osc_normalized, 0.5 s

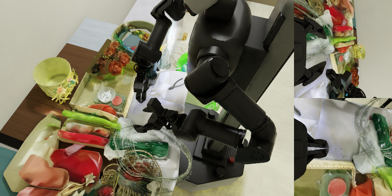R 316 53 27, -5 25 -97, 98 21 1, 1. L 263 233 173, 80 -11 -59, -15 -99 -1, 92. Camera 14 756 1264, 19 -50 -84, -94 -35 0

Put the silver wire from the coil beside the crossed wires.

[0.050, 0.021, -0.032, 0.000, 0.000, 0.000, 1.00, 0.000, 0.000, 0.000, 0.000, 0.000, 0.000, -1.00]
